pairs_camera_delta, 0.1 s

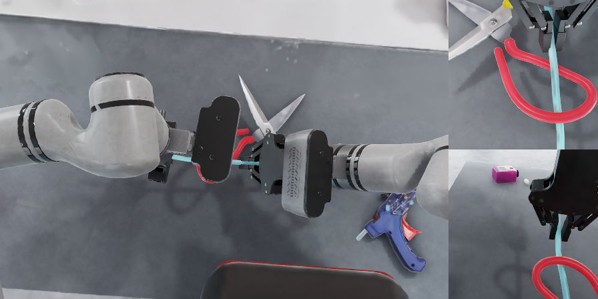R 36 21 797, -65 -1 76, 5 -100 4, 7. L -85 8 792, 2 12 99, -17 98 -11, 12. Camera 869, -12 -16 -98

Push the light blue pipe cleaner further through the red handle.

R: position x=-1 y=-1 z=-1 grip=-7 | L: position x=+0 y=+0 z=+0 rotation rx=+0.0 ry=+0.0 rz=+0.1 grip=+10
